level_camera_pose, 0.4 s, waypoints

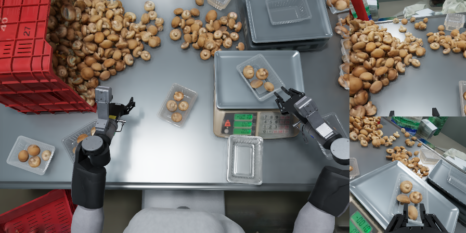R 329 802 304, -42 39 82, 76 -33 55, 20. L -225 884 316, 10 57 81, 99 2 -14, 70. Camera 1037, -3 96 27, 100 3 0
R582701326458539582576467555020 L444721329510557581599502486070

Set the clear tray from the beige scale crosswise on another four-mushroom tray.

R583707326448555565537446576019
